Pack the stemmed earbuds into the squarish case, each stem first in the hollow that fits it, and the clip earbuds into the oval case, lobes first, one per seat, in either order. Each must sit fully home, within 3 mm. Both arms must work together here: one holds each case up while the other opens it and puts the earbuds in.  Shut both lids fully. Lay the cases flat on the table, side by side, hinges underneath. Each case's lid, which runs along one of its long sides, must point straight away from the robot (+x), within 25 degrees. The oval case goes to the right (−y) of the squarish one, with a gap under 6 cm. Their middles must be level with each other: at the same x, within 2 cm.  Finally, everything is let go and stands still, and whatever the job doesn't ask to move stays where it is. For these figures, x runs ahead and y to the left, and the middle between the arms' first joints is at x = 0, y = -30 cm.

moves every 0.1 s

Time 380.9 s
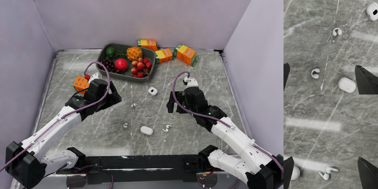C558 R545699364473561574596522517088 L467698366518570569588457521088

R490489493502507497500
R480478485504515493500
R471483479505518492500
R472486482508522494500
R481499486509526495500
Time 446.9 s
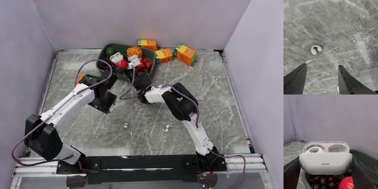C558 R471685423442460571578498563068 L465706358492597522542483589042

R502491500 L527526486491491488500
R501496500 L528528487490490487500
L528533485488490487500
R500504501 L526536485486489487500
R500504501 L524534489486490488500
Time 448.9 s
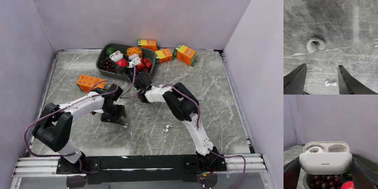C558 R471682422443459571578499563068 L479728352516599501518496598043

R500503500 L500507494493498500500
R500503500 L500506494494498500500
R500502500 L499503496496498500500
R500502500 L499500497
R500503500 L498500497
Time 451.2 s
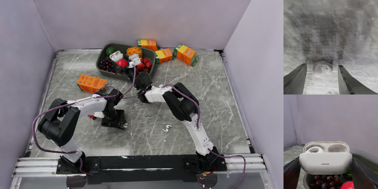C558 R472682422443458571578499563068 L478738350516599494515503599043

L505503505
L504502504
L504502503
L503502503
L503502503
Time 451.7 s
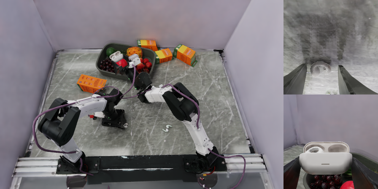C558 R472682422443459571578499563068 L478738350516599495515502599043

L503502503
L502501502
hold
hold
hold
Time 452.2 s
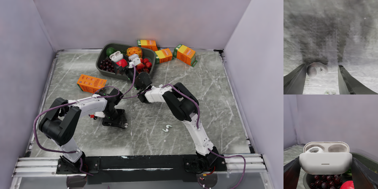C558 R472682422443459571578499563068 L479739351517598496515501599043

hold
L500500499500501501494
L500500499500501501494
L500500499500500501488
L500500499500500501488
L500500499500500501488
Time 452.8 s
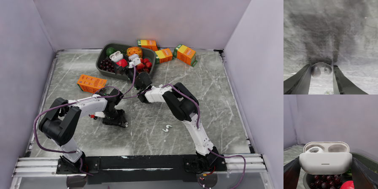C558 R472682422443459571578499563068 L479739351517598496515501599028

L500500500500500501488
L499500500500500501488
L499500500500500500494
L499500501500500500494
L499500500500500500494
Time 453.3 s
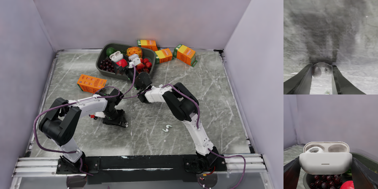C558 R472682422443459571578499563068 L479739351517598496515501599026

L499500500500500501504
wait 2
L498487502501501500500
L497475503502503501500
L492462509507508503500
L489451518514513503500
L490456518515513503500
L485458518514513504500
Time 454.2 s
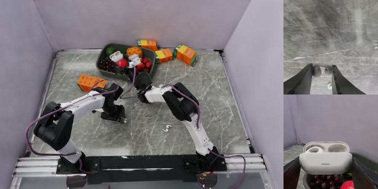C558 R472683422442459571578499563068 L478728353514599503524494597026

L481461520513513506500
L479461522513513507500
L479457525514513506500
L478456524514513506500
L476455525513513507500
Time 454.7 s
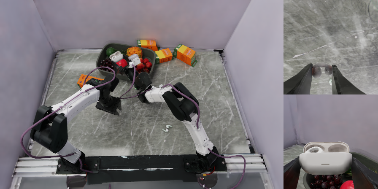C558 R471683422442459571578499563068 L472716361508599513536485592026

L475455526513513508500
R501488497 L474452528513513509500
R502477494 L473451529513514510500
R497488484 L472453528512513511500
R493496475 L472457527511513512500
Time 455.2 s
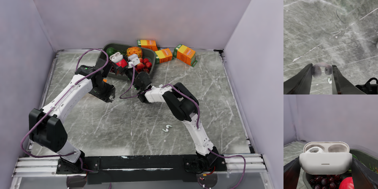C558 R471685422442462572578499563068 L464699371502597526549476584026

R490503466502499501490 L472462526509513513500
R490500467503499502490 L477472520506510510500
R485495463505499503490 L477471521507510511500
R484492463505500503490 L477469521507510512500
R482496460504501503490 L475463526509511513500
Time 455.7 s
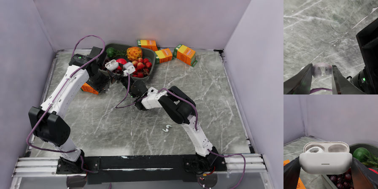C558 R465689412440462571577499564068 L457689378495594532561477576026

R485499466503501502490 L478468523509508511500
R483498465503501501490 L477470522508508512500
R482497466 L477471521508509513500
R480498464 L476466526509510515500
R481499467 L480471523509508512500
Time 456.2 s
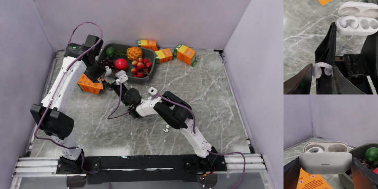C558 R456688399441461570577498564068 L451679386487591540570480568026

R478496465 L480474521508508513500
R478492468501500500490 L480477518507507515500
R478489469 L479475521508508516500
R480488474 L481478519508506514500
R485492481 L482481517508507518500
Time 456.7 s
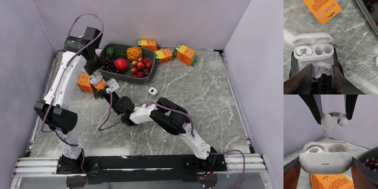C558 R447686387440460569576498565068 L447673391479586547578487561026

R492497489 L482484516509508522500
R497500497 L485487515509507521500
R498501498 L489489514509506518500
R497501497 L494498512508504512500
R497500496 L495504511507503507500
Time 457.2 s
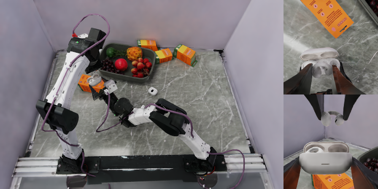C558 R447686387441460570577498564068 L443674393466580549584502555026

R497499496 L496504509508502504500
R497499496 L497498509510501501500
R497499496 L498491510511501500500
R498499496 L498489510512500500500
R499500497 L498490510511500500500
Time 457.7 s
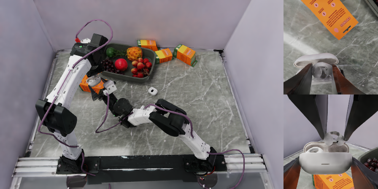C558 R446686386440460570577498564068 L443680393465580549584504554026

R500500499 L498490508509500501500
L498489508509500500500
L498490509510501500500
L498491508509501500500
L498489507509501500500
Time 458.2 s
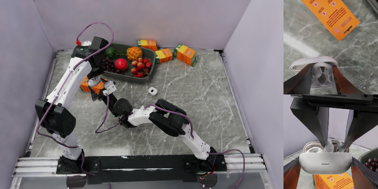C558 R446686385440460570577497564068 L443683393465580549584504554026

L498484508509500500500
L498484508509500500500
L498484507509500500500
L498484507509500500500
L498486506508500501500
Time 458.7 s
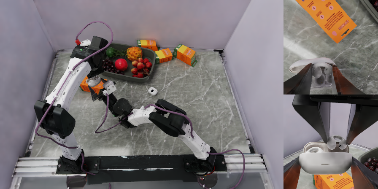C558 R446686385440460570577497564068 L443681394466578552584501554026

L498489504505500501500
L499496503
L500501502
L501502501
L501503501
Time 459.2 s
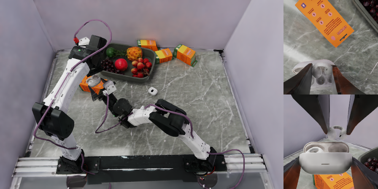C558 R446686385440460570577497564068 L442679395465575555584500554026

L501502501
L501502501
L501502501
L501502501
L501502501
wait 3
L500498499
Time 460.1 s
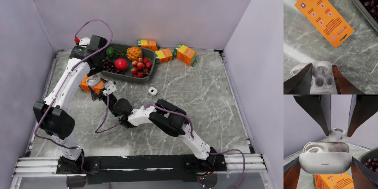C558 R446686385440460570577497564068 L442679396465576555584500554026

hold
hold
hold
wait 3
L503502497
L505504494499500499500
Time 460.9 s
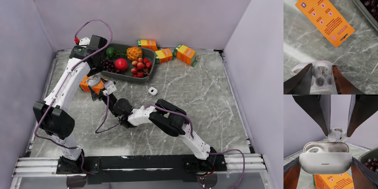C558 R446685385440460570577497564068 L442679395465576555584501554026

L506506492
L505506492
L504508492498499498500
L503509491
L503509491
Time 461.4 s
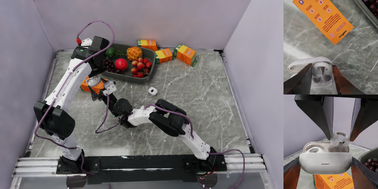C558 R446686385440460570577497564068 L444681394465577554585501553026

L503510491
L504506492
L503503493
L502500495502499498500
L501499496502498498500
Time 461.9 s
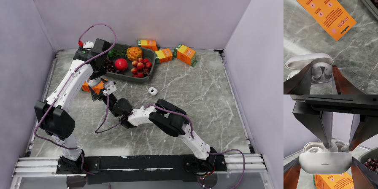C558 R446686385440460570577497564068 L445683393465578552585503553026

L501499496502498498500
L501500497502498498500
L500499497
hold
hold
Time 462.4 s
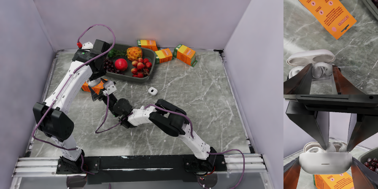C558 R446686385440460570577497564068 L445683391465577553584501554026

hold
L501502502
L500502501
hold
hold
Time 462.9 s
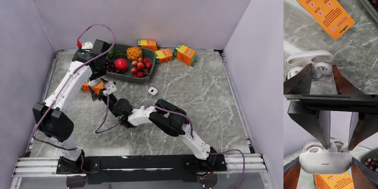C558 R446686385440460570577497564068 L445682392466577554584500554026

hold
hold
L501502499
L501503499
L501503499
L501502499
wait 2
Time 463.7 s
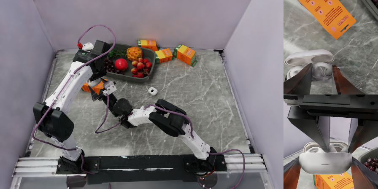C558 R446686385440460570577497564068 L445683392466577553584500554026

hold
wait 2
L500499500500500500514
L500499500500500500505
hold
L499499500500500500495
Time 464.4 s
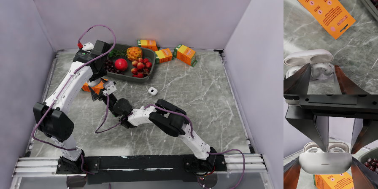C558 R446686385440460570577497564068 L446683392466577553584500554032

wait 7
L498491501
L496482503
L494474505
L493471506
L492477506497505499494
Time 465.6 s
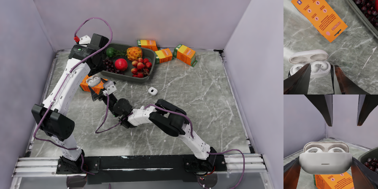C558 R446686385440460570577497564068 L445673394467575558584495554031

L490481505496509498494
L491483506497516494488
L494482507499521490488
L497487510501525487488
L501486512505528485490
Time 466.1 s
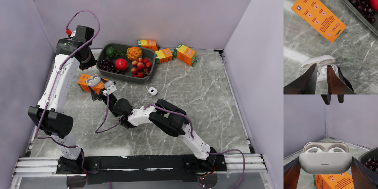C558 R446686385440460570577497564068 L440668396481578559590489543013

R504490504500494503490 L504486514509530483492
R507480508500488505490 L506491514511531482494
R506481505500488505490 L506499516511531482495
R507478505500491506490 L506504518511532482500
R503475498501494506490 L505505519512532482500
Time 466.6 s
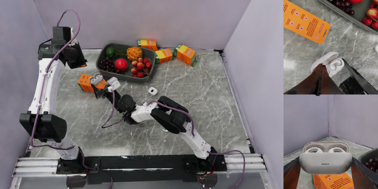C558 R448687390436461566572499569068 L436669399513575565593468518000

R499476493501495505490 L505505518513533482500
R498478491501496504490 L504504516514533482500
R500478493501497504490 L504505515514533481504
R501480494501498504490 L504509513514533481500
R500486496 L503515512513534481500
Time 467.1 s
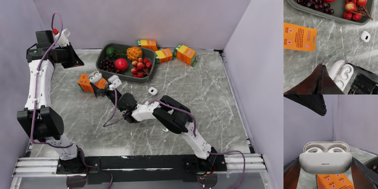C558 R448681388435457563569501572068 L432672403544562565586450488000

R499497497 L505518508512534480500
R498505499 L506516504512533480500
R498507500 L511515498512532480500
R499507501 L514513492512530480500
R499507502 L519513486510523484500
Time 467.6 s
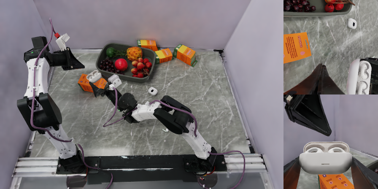C558 R448680387435456562569502573068 L431679405571546553569440460000

R500506502 L520513483507516487500
R500506502 L519513483505511490500
R500506502 L514500489507508493500
R499506502 L512490492509506494500
R499506502 L513487492509506495500
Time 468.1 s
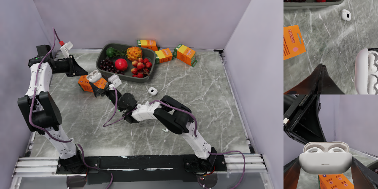C558 R448680387435456562569502573068 L434687401577543548563436456000

R500506502 L515491490507506494500
R500506502 L516493490506505494500
R499506502 L516495491505505494500
R499506501 L516494491504505494500
R500505502 L514492493504505494500
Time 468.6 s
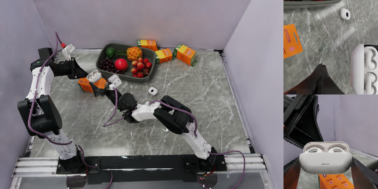C558 R448680387435456562569502573068 L437688398577541548563438454000

R500505502 L512492494503505494500
R500504501 L511492494503505494500
R500503501 L510492495502504494500
L510492495502504494500
L510492495502504494500
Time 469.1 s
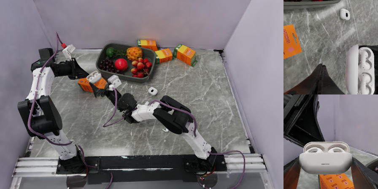C558 R448681387435457562569501573068 L437688398577541549563438453000

L510492495502505494500
L509492495502505494500
L507494496502504495500
L504496497502503497500
L502498498
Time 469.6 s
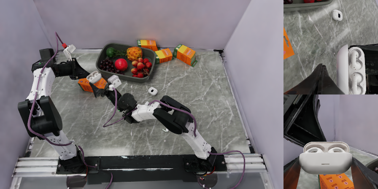C558 R448681387435457563569501573068 L439686397581536546558435450000

hold
hold
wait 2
L500496498
L501492496500499501500
L502488494
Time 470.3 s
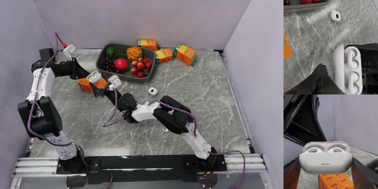C558 R448681387435457563569501572068 L440684396581535546557436448000

L504486494
L504487494
L505488495496499500500
L506487494496499499500
L507485493496498499500
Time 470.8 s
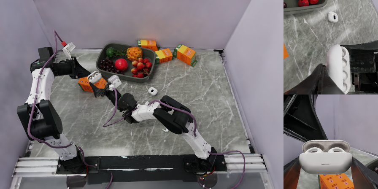C558 R448681387435457563569501573068 L441681395581535547557438447000

L508485492496498500500
L508486492496498500500
L507492493496498500500
L506497494495498499500
L505500495495498499500
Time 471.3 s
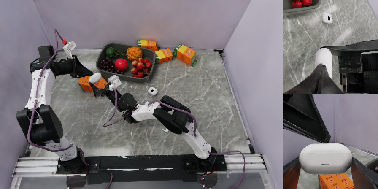C558 R448681387435457563569501573068 L444676392582534547557438446000

L502504497495498500500
L498504501495497500500
L496501503495498500500
L493494507495498500500
L489485511495498500500
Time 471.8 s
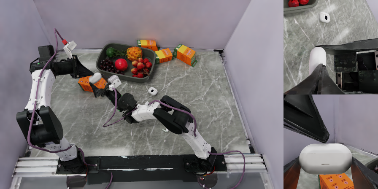C558 R448681387435457563569501573068 L445674391582534546556437447000

L489487512496498500500
L491496509496498500500
L494507504494498500500
L494508504495498500500
L493508505496498500500
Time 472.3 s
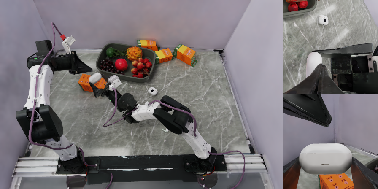C558 R448681387435457563569501573068 L444670393582534546556437447000

L493507506496498500500
L493506506497498500500
L494503504
L497500502
L499498501
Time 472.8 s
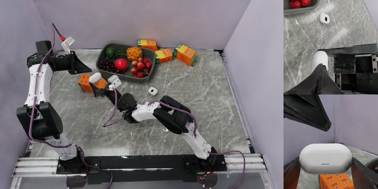C558 R448681387435457563569501573068 L443672394582535546557435450000

L499498501
hold
hold
hold
hold
L492494500
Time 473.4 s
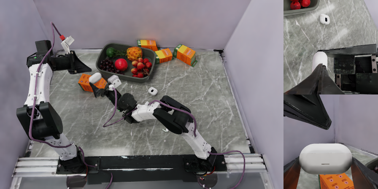C558 R448681387435457563569501573068 L443671394581535546557435449000

L485487500
R504502498499502499490 L486488500
R508505497497503499490 L492496498
R520514493491508496490 L500505495496502498500
R529515489487512495490 L503506496496502498500
